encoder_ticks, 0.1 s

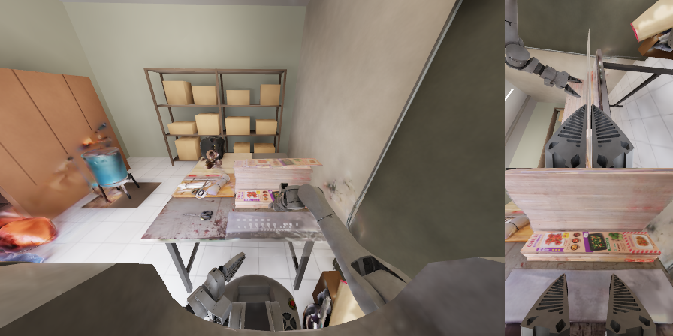R joints -69 -9 -15 -99 48 -66 -43, 401 -145 114, 64 0 -76, 0 -100 -1, 103. L joints 112 33 23 -86 76 -15 38, 133 61 75, 77 -63 -8, -12 -2 -99, 8. Base. Camera -237 23 718, 88 -1 -47, -1 -100 1
1265,1940,1878,925,2595,1301,1558,103,3320,2426,2313,1070,2916,1878,2475,8,0,0,2048

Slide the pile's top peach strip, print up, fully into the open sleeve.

1265,1940,1878,925,2595,1301,1558,103,3320,2426,2313,1070,2916,1878,2475,0,10,0,2048
